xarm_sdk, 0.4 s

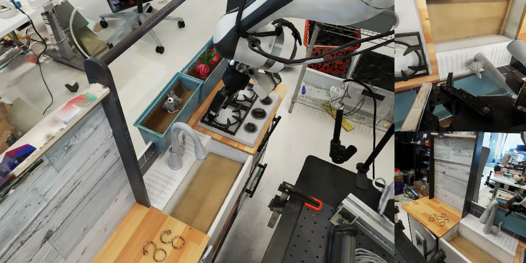R 622 -235 185, 23 31 -92, -6 95 31, 88. Camera 342 324 834, 34 -55 -76, -85 -53 0
arm.set_servo_cartesian([622.2, -234.9, 185.2, 161.5, 13.9, 178.7])
arm.set_gripper_position(850)

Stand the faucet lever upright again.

finish()
